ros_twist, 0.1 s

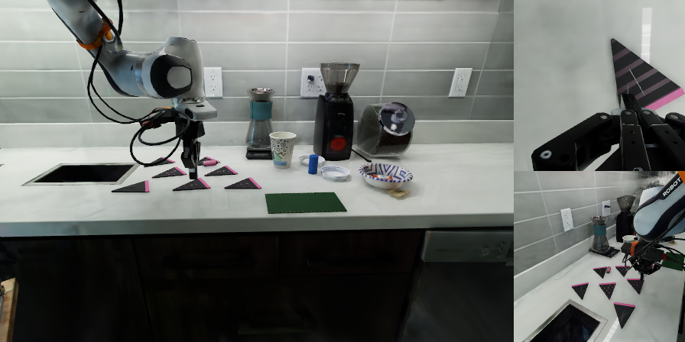R 529 266 46, -1 2 -100, 59 81 1, 1. Camera 261 -426 351, 53 76 -38, 82 -58 0

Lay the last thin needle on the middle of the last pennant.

twist: {linear: {x: -0.108, y: 0.094, z: 0.000}, angular: {x: 0.01, y: 0.02, z: 0.30}}
gripper: {position: 0.000}
